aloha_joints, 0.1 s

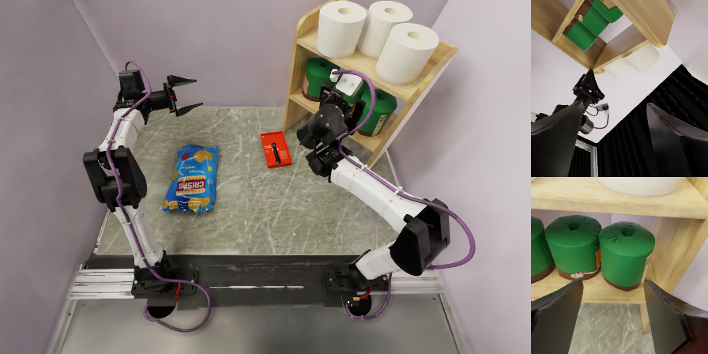R joints 35 87 74 35 80 -26, 384 -241 389, 70 -71 6, -71 -70 7, 63. L joints 9 124 111 -15 74 -108, 523 213 312, 39 -91 -12, 68 19 71, 68. Camera -121 11 857, 52 -3 -86, -2 -100 2
[0.149, 2.157, 1.934, -0.255, 1.288, -1.882, 0.79, 0.610, 1.517, 1.288, 0.607, 1.403, -0.446, 0.73]

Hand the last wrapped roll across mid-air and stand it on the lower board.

done
